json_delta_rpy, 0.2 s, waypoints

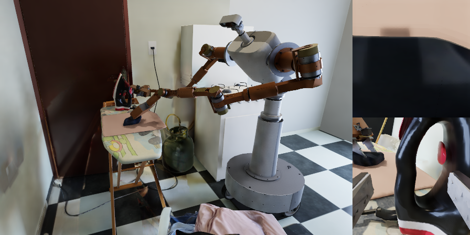R 591 -556 105, 55 83 0, 81 -53 26, 50. L 659 -237 27, 54 -51 -67, -68 -73 1, 68. Camera 849 1082 507, -32 -88 -34, -94 35 0

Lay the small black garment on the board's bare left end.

{"right": {"position": {"x": -0.2, "y": 2.0, "z": -1.8}, "rotation": {"roll": 0.0, "pitch": -0.3, "yaw": 0.5}, "grip": 0.58}, "left": {"position": {"x": 0.5, "y": 0.3, "z": 1.4}, "grip": 0.33}}
